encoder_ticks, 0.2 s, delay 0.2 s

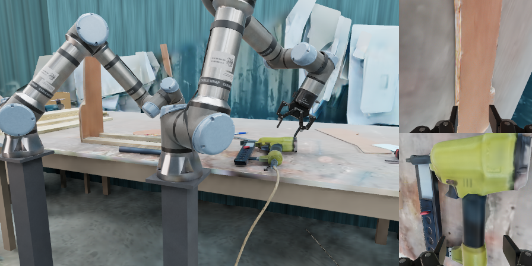R joints -123 -106 -104 -81 106 -43, 350 -655 111, -13 42 -90, 8 -90 -43, 71. L joints -130 -131 -99 -1 125 -143, 584 -115 89, 77 9 -63, 56 39 73, 41. Camera -825 -745 328, 91 35 -20, 36 -93 0
644,844,866,1122,3259,1556,71,564,561,925,2042,3465,418,41

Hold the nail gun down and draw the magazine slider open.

644,844,866,1122,3259,1556,72,568,668,956,1829,3364,383,40
